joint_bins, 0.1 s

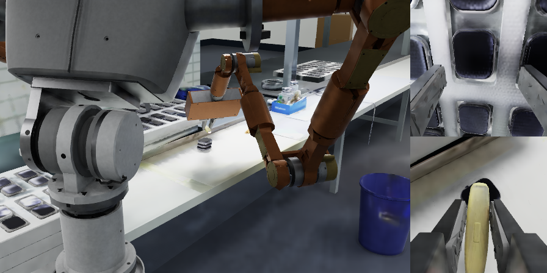R joints 151 -100 -99 -95 1 88 -1, 484 -30 94, 53 31 -79, 51 -86 1, 14. L joints -4 73 -30 -89 -61 102 36, 503 151 142, 8 -4 -100, -91 40 -9, 46. Camera -713 -335 500, 91 24 -34, 25 -97 0

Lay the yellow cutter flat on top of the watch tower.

128 128 128 129 128 127 128 0 128 128 128 128 128 128 128 138
